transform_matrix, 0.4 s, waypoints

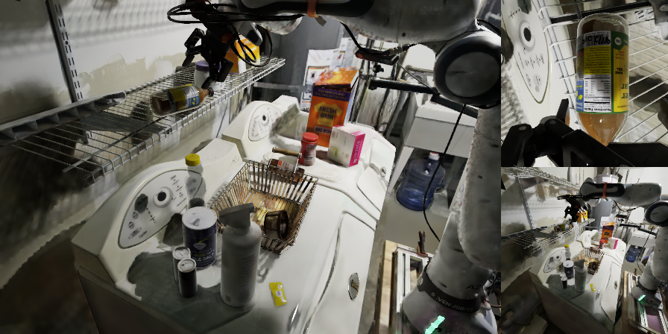R 745 -32 404, 52 18 -84, 84 -28 46, 87. Camera 278 650 630, 33 -79 -53, -91 -42 6
matrix: 0.153 0.841 0.518 0.745 0.942 -0.283 0.181 -0.032 0.299 0.461 -0.836 0.404; gripper: 0.087

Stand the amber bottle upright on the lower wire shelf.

matrix: 0.157 0.838 0.523 0.785 0.941 -0.287 0.177 -0.016 0.299 0.464 -0.834 0.335
